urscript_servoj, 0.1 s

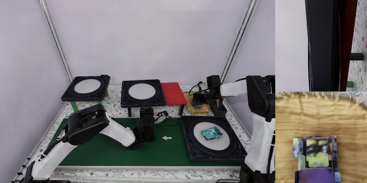R joints 1 114 71 -10 -3 -4, 495 -376 61, 62 7 -78, 12 -99 0, 78. L joints -66 138 80 61 -69 94, 357 -22 136, 100 5 2, 2 2 -100, 41. Camera -200 -4 667, 80 3 -60, 2 -100 -2
servoj([0.0215, 1.9868, 1.2388, -0.1672, -0.0605, -0.0784]) # right
rq_move(28) # right
servoj([-1.1476, 2.4147, 1.3904, 1.0717, -1.2095, 1.6347]) # left
rq_move(136) # left

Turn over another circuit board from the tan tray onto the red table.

servoj([0.0223, 2.0250, 1.2459, -0.1283, -0.0749, -0.0888]) # right
rq_move(29) # right
rq_move(133) # left
